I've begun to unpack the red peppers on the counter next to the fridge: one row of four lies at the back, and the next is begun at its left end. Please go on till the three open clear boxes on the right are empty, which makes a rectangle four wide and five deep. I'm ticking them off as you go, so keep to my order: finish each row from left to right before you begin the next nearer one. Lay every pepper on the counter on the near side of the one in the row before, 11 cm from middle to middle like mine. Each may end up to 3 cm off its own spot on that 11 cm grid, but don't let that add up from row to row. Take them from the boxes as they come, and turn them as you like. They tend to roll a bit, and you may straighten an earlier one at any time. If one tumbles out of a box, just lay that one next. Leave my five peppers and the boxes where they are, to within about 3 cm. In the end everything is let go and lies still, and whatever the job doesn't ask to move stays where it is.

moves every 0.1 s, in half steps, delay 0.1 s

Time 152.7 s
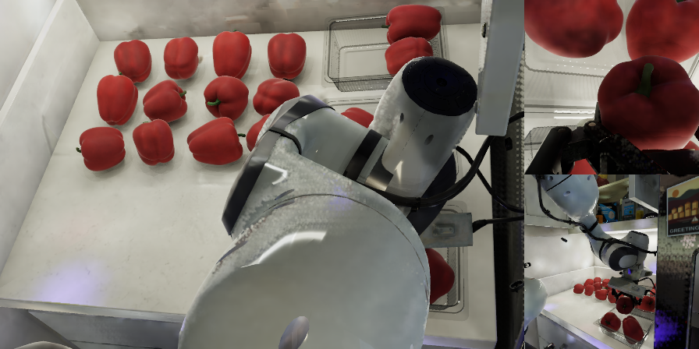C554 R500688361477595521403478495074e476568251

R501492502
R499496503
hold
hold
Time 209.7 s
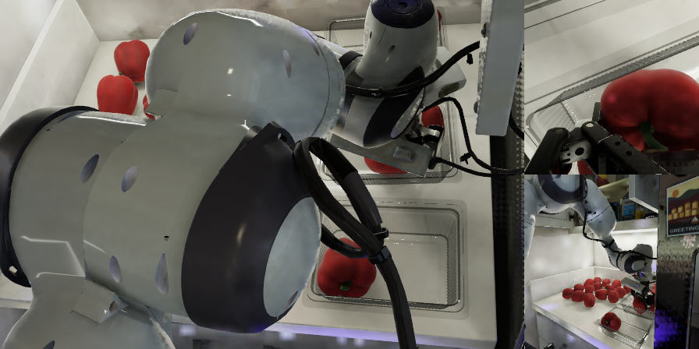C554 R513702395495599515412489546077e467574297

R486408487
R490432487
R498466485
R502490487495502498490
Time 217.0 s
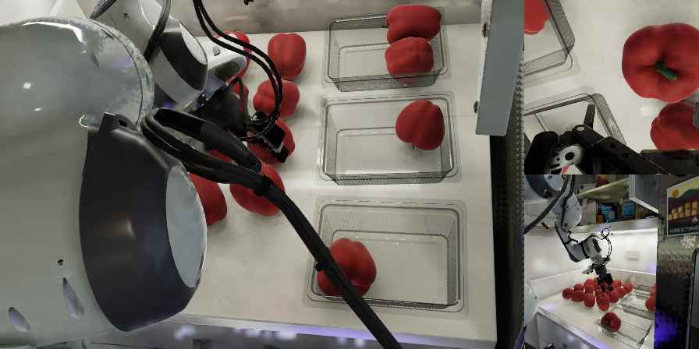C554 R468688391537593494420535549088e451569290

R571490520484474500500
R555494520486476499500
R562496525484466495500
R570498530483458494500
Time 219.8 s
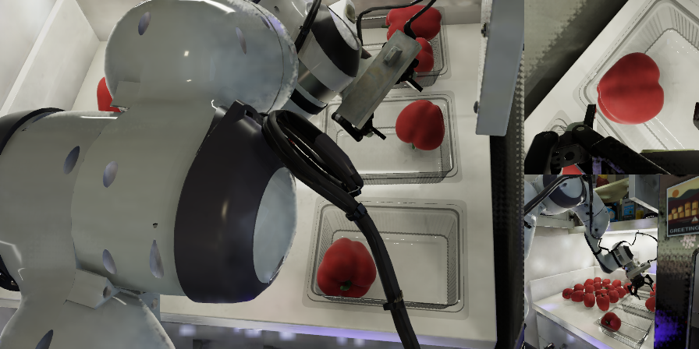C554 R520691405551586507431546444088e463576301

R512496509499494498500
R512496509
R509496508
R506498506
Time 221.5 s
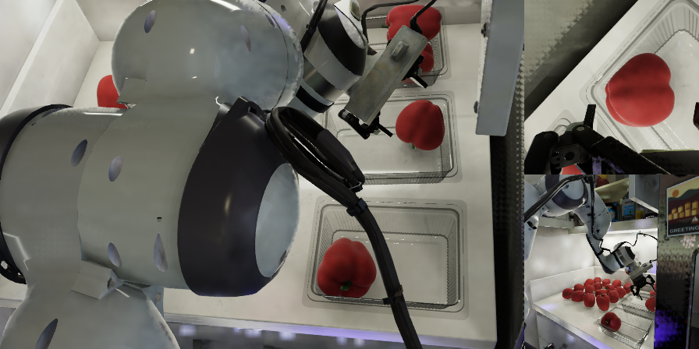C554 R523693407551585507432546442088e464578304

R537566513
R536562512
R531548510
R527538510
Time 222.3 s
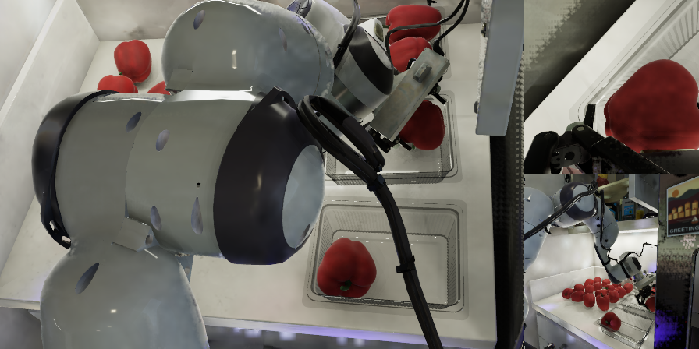C554 R530706409551586507432545442084e467584312

R498498492503504501460
R498498492503504501460
R498500492503504501460
R498500492503504501460
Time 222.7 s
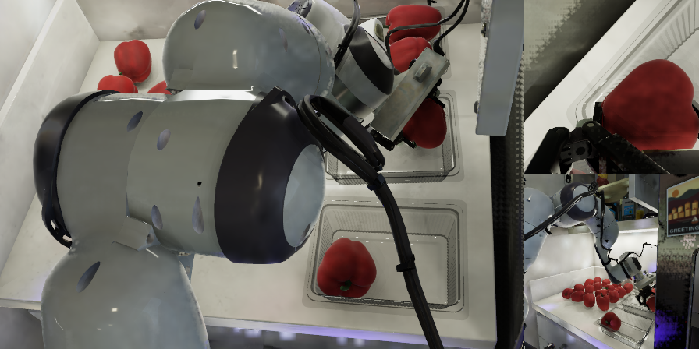C554 R530706409551586507432545442076e467584312

R498500492503504501460
R497500490
R497500490
R497500490
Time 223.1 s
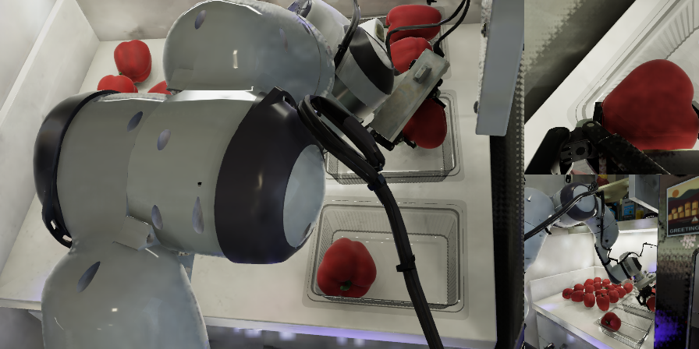C554 R530706409552585507431546444076e467584312

R495500491
R487478489
R478456485
R462420485
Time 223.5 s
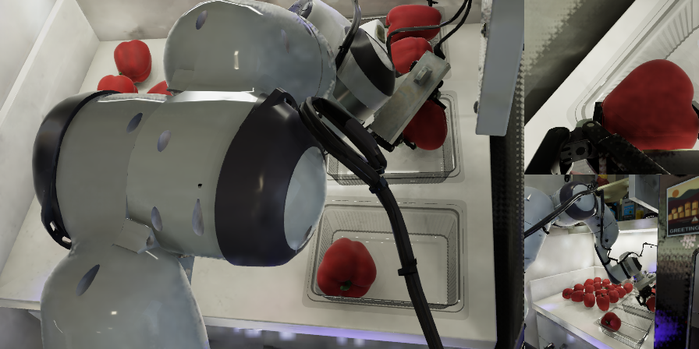C554 R529705408551586508431546444076e467582310

R449388483
R458404482
R468434484
R481470483494500501490
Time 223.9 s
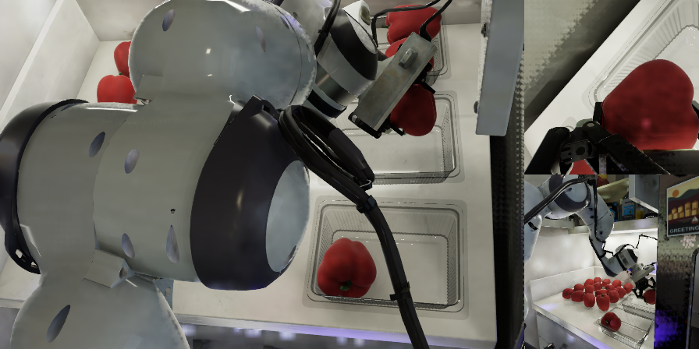C554 R524691408552585510431548446076e465578304

R490494487492500502490
R493502492492500502490
R495500496492500502490
R496496500
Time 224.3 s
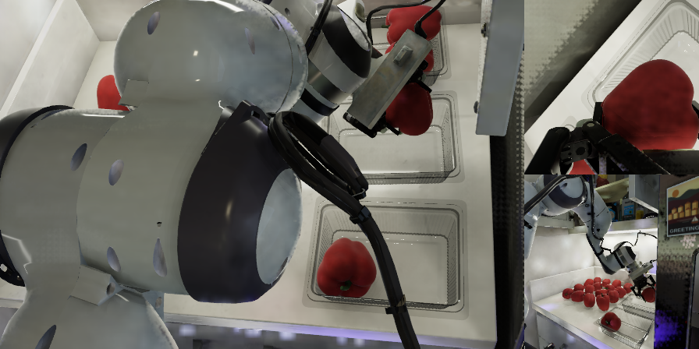C554 R523691405552585508431547445076e464576302

R498494504
R502492508
R504494507
R507496505
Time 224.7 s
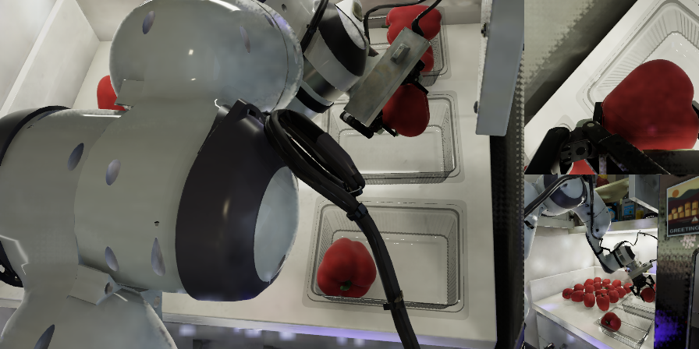C554 R522691406551586506431545444076e463576302

R506500503
R504502502
R501504502
R499504503
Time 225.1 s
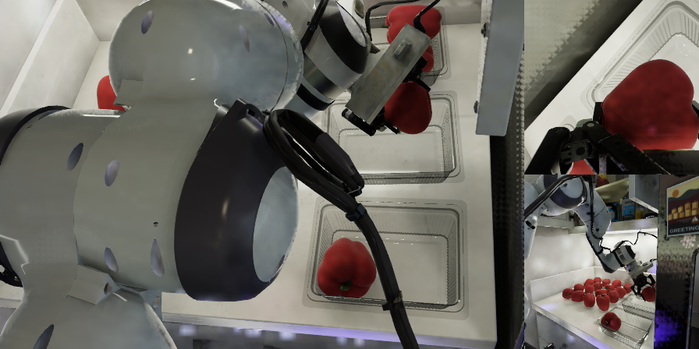C554 R523690406551586506431546444076e463576302

R499504503
R501504502
R501504502
R501504502
R501504502
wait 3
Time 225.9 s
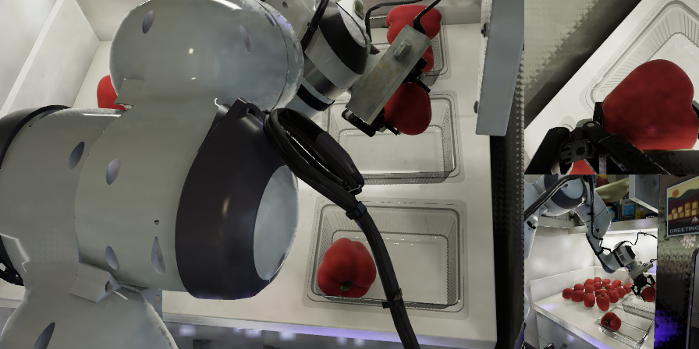C554 R523691406551586506431546444076e463576302

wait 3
R474486494
R447472488
R430460482
R413454471
R403454458
R398460450
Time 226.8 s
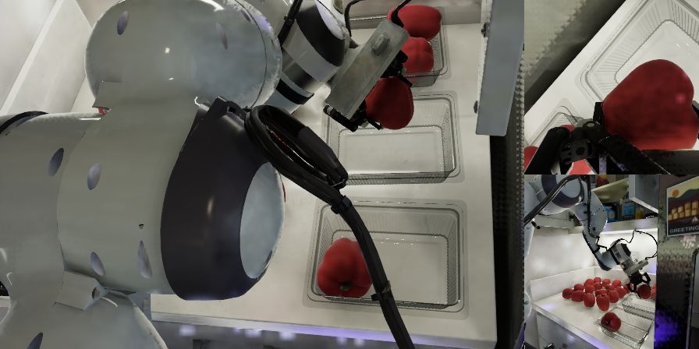C554 R513686407552585507432546443076e460574300

R417468451
R419470450
R418470448
R410470447
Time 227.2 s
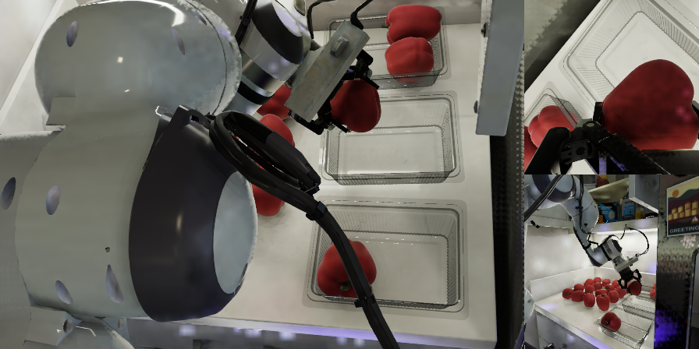C554 R501683404551586507432546443076e457571295

R424472451
R421472450
R420470451
R411468449
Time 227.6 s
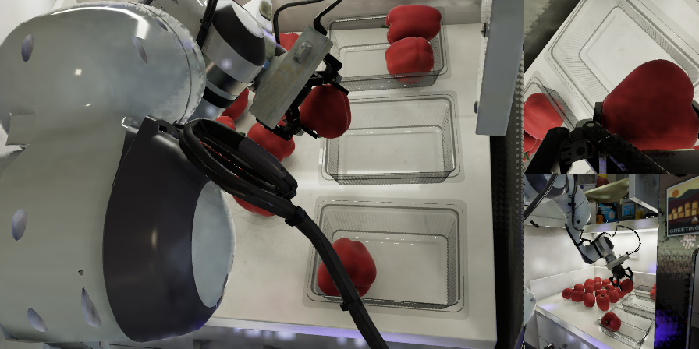C554 R489680401551586507431545443076e454569290

R426472455
R425470453
R424470451
R416470449
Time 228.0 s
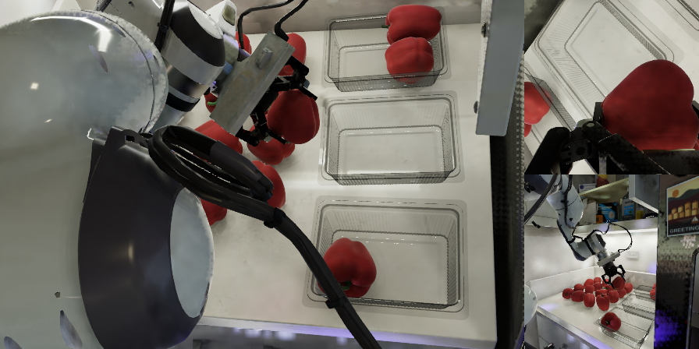C554 R477677398551586506431545443076e451568286

R430474454
R428476454
R426476455
R418476452
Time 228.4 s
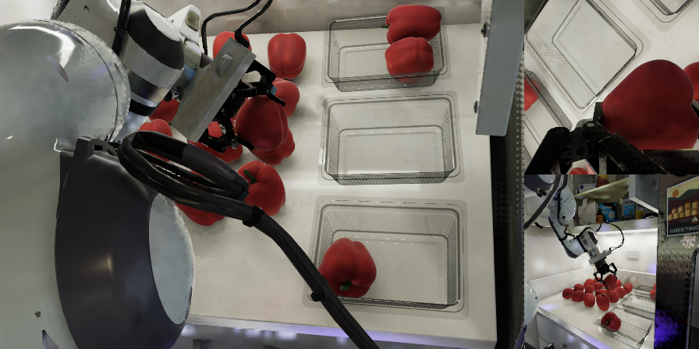C554 R465674394550586506431545443076e449567283

R432480458
R430482457503502501490
R430486457502500503490
R422488455500498504490
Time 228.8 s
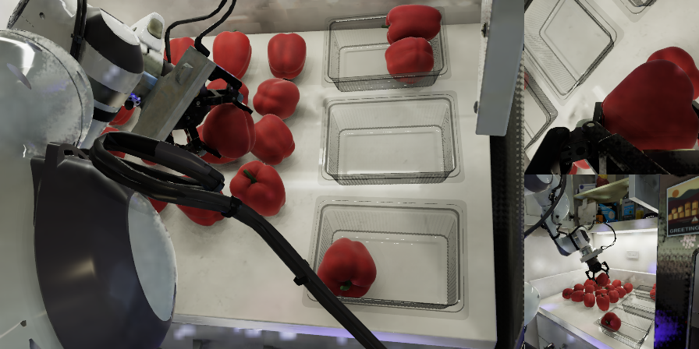C554 R453673391549587507431543442076e447566281

R437488458
R432490458502498503490
R428494458501498506490
R420496456501496506490
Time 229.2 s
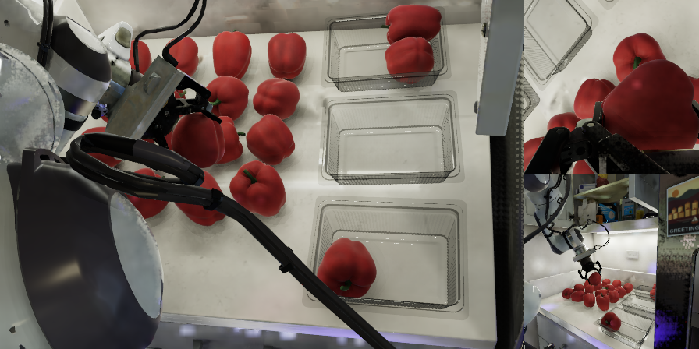C554 R441672388545589507431540440076e446566279

R436496460
R436500460500496504490
R433504460501496506490
R424508460500496509490
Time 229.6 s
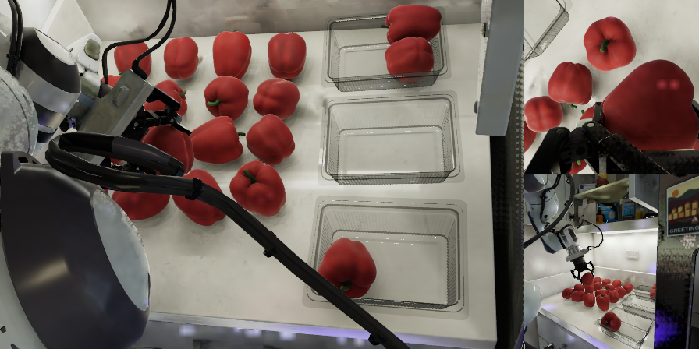C554 R429673385541591508431537437076e444566278

R439506466501496506490
R436512468502496508490
R430518470502496508490
R421526471503494510490
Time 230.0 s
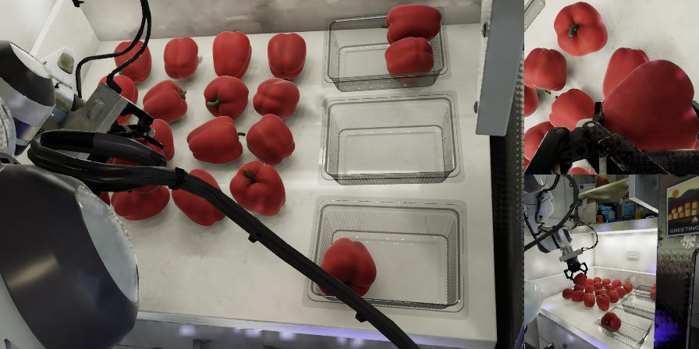C554 R418675381537593508432533435076e443566278

R434524477502496508490
R433530478502496508490
R429534480503496510490
R419540479501494511490
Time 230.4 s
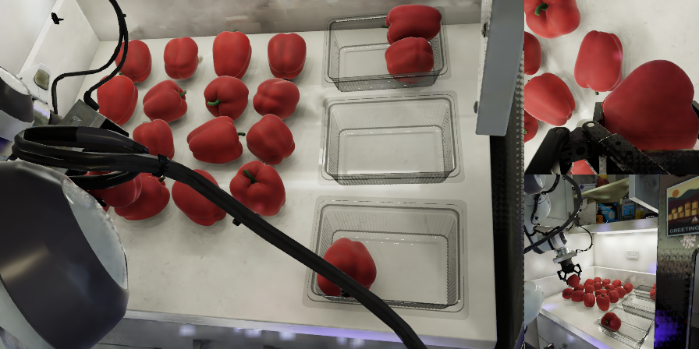C554 R407678379532594509433529432075e441566278

R435534482502496508490
R432538481500496509490
R428540483501496511490
R419544484501496511490
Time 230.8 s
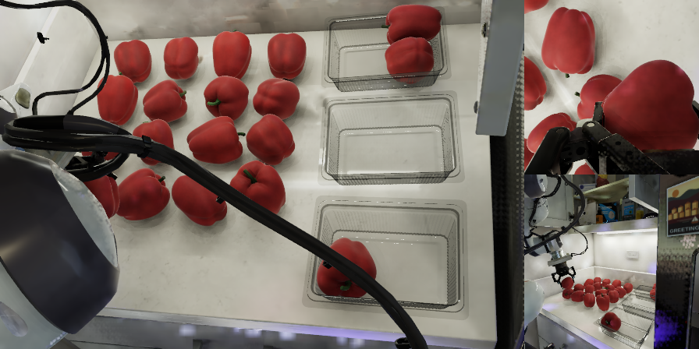C554 R396683376527596509434526429075e439567281

R434536485500496509490
R432542486500496509490
R430546489501496511490
R422554489502496512490
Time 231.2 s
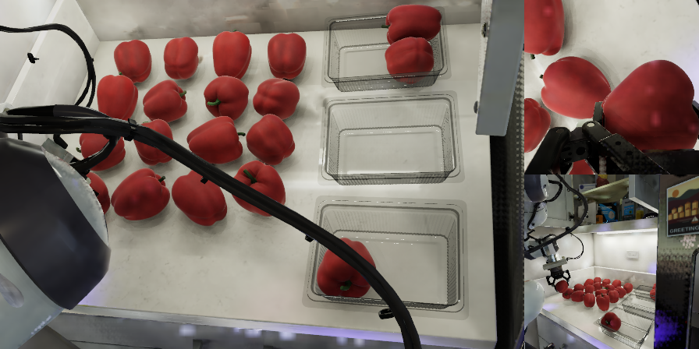C554 R386689374522597510436522426075e437568285

R435546491501496511490
R444548490500496509490
R453548494500498509490
R460546498500498509490
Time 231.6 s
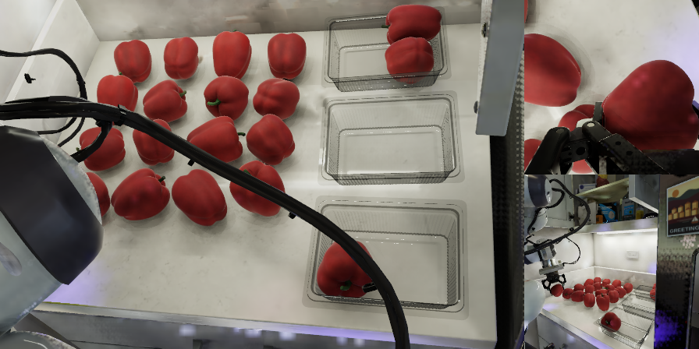C554 R377696372517598510437518424076e435570289

R467540498501498506490
R474536499
R479530500
R485526502
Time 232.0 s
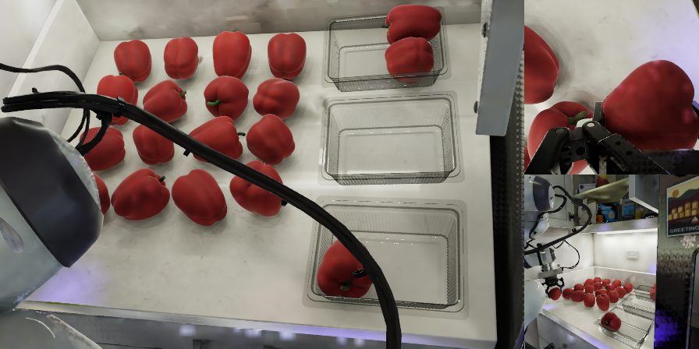C554 R374702371514599508438515423076e433572293

R489522504
R491516505
R494516506
R497516506
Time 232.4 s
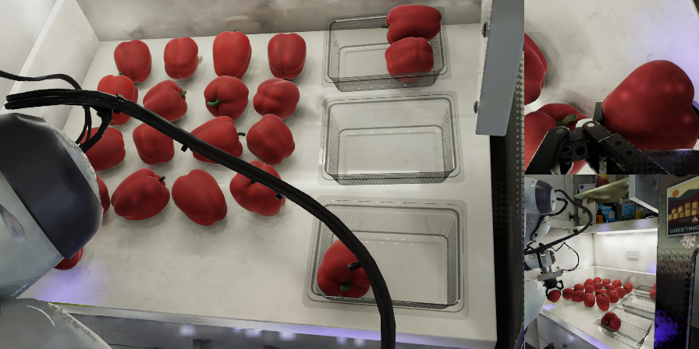C554 R372705370514599508438515423076e432574295

R497516506
R497512506505500502514
R498506505505500502512
R499502507507500501512
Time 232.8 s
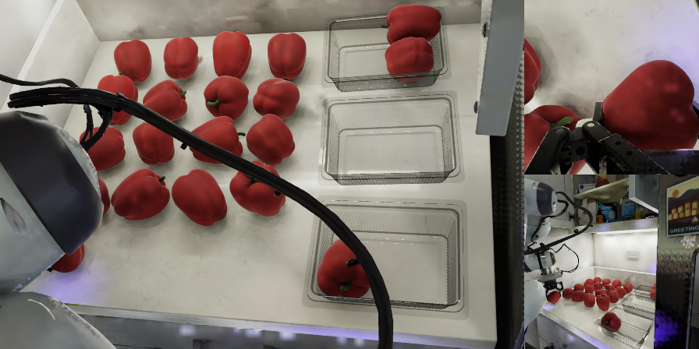C554 R372707370514599508438515423082e432574296

R501502506506500499506
R503502505
R503502505
R502502503
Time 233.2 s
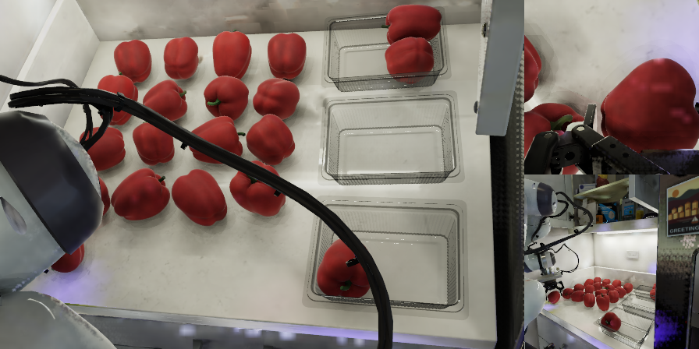C554 R372707371514599509438516423087e432574296

hold
hold
hold
R502500496
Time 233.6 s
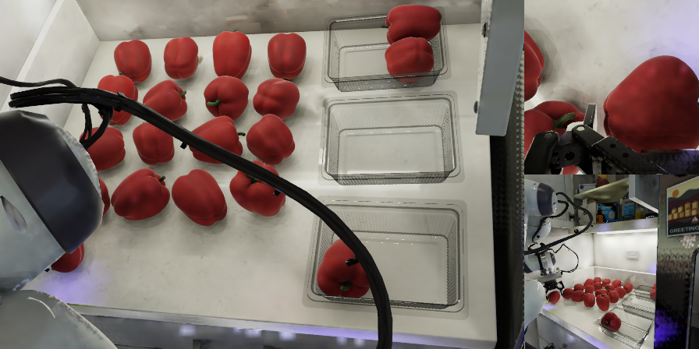C554 R372708372514598511438517424087e431574296

R502500496
R502498496
hold
hold
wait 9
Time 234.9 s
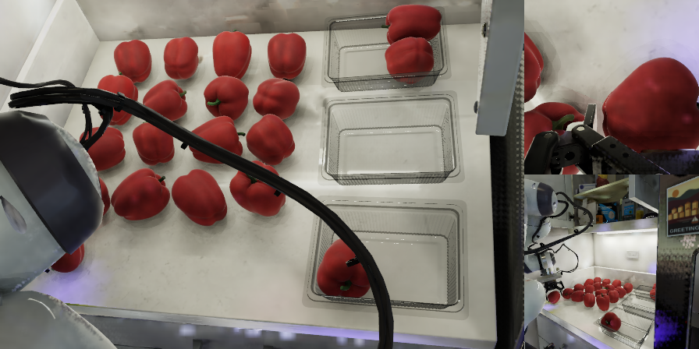C554 R372707371514598511438517424087e432574296

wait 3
R496478500
R493456499
R496416500500502500500
R502386496499506498500
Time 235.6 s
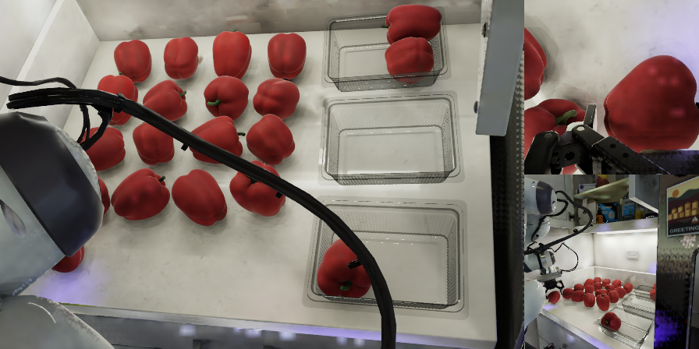C554 R371704371514598512437518424087e433573293

R528388509501510497500
R550404520502514496500
R569428528502518495500
R558458522498514497500
